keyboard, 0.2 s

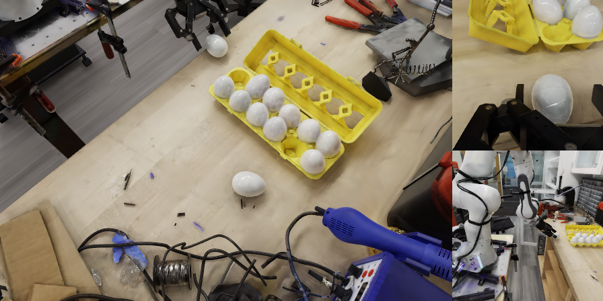R -26 516 543, 49 52 -70, -81 -1 -58, 76. Camera 554, 0 89 45, 100 -1 0

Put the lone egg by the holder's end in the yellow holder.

> x40
